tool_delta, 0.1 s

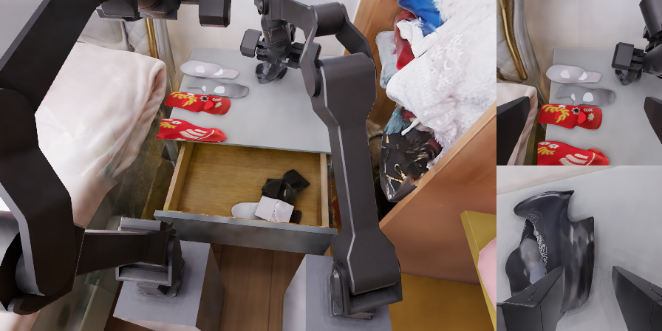R 89 510 654, 19 88 44, 93 -2 -37, 35. L -111 267 472, 9 66 75, 99 0 -11, 86. Camera 879, 0 84 55, 100 0 0

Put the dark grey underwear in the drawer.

R501500512500500500499 L500500500500500500500
